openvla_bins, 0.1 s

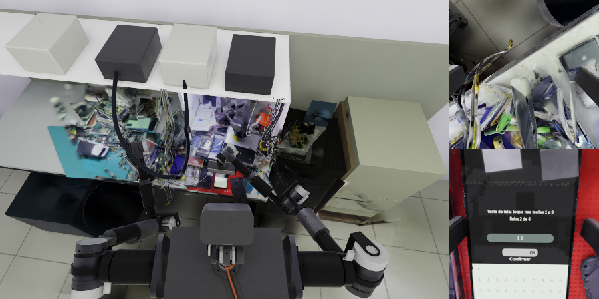R -11 133 1369, 3 31 95, 99 12 -7, 82. L -413 157 1282, -1 55 83, -74 -56 37, 82. Camera 1244, 0 -53 -84

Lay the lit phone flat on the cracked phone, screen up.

128 128 128 128 128 128 247 128 128 128 128 128 128 255
